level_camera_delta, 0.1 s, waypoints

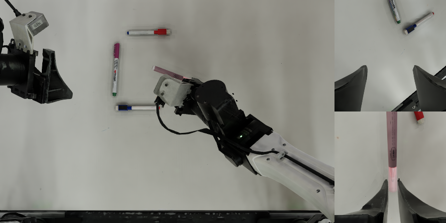R 60 700 201, -47 58 67, 39 -54 75, 12. L -238 620 170, 55 80 25, 81 -44 -39, 67. Camera 752, 0 98 19, 100 0 0

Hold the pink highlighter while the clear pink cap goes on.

R498491509496516505488 L470506482494493499501
